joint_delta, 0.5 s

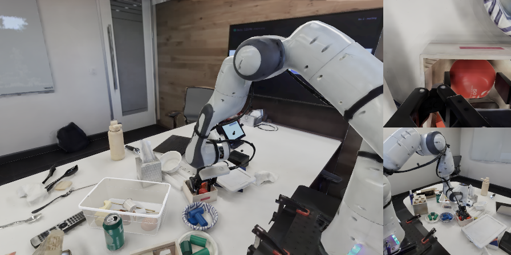R joints 2 52 -7 -115 21 167 2, 544 -71 39, -1 0 -100, 42 91 -1, 59. Camera 79 545 657, 63 -70 -35, -74 -68 3

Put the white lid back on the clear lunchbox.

R504498498498504500494504
